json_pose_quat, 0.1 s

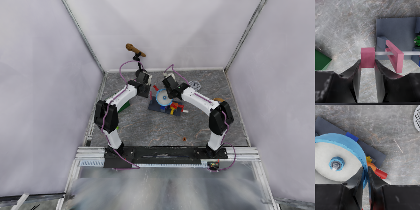R 371 -58 167, 65 7 -76, 25 -96 12, 8. L 393 139 134, 51 -10 -85, -29 -96 -6, 22. Camera -173 0 971, 50 5 -87, 1 -100 -5
{"right": {"position": [0.371, -0.058, 0.167], "rotation": [0.014, 0.926, 0.139, 0.349], "gripper": 0.008}, "left": {"position": [0.393, 0.139, 0.134], "rotation": [0.009, 0.951, -0.148, 0.272], "gripper": 0.022}}

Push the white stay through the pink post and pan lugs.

{"right": {"position": [0.371, -0.056, 0.167], "rotation": [0.012, 0.926, 0.139, 0.350], "gripper": 0.000}, "left": {"position": [0.387, 0.119, 0.135], "rotation": [0.021, 0.949, -0.154, 0.275], "gripper": 0.000}}
